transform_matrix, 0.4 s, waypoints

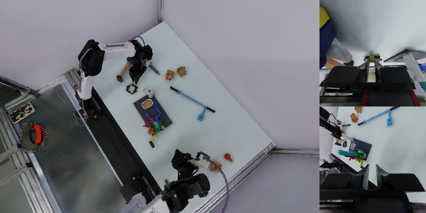R 280 -243 191, 59 57 -58, 35 -82 -46, 22. L 333 268 32, -19 -17 -97, 34 -94 10, 14. Camera 217 -169 955, 15 21 -97, 81 -59 0
right matrix: 0.732 0.345 0.588 0.280 -0.070 -0.819 0.569 -0.243 0.678 -0.458 -0.575 0.191; gripper: 0.022
left matrix: 0.922 0.339 -0.187 0.333 0.309 -0.935 -0.173 0.268 -0.233 0.101 -0.967 0.032; gripper: 0.014

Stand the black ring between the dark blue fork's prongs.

right gripper: 0.023
left matrix: 0.998 -0.044 -0.033 0.319 -0.053 -0.941 -0.334 0.245 -0.017 0.336 -0.942 0.146; gripper: 0.001
